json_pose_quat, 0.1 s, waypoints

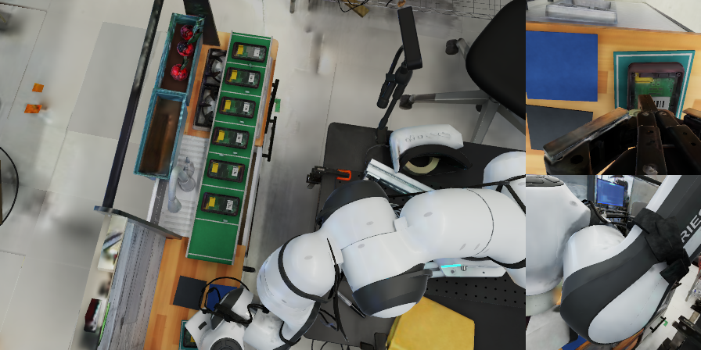R 566 370 56, 19 4 -98, -13 99 1, 1. Camera 455 201 1291, 5 -24 -97, -98 -19 0
{"arm": {"position": [0.566, 0.370, 0.056], "rotation": [0.096, -0.063, 0.993, 0.012], "gripper": 0.001}}

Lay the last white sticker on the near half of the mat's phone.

{"arm": {"position": [0.563, 0.373, 0.046], "rotation": [0.086, -0.065, 0.994, 0.004], "gripper": 0.000}}
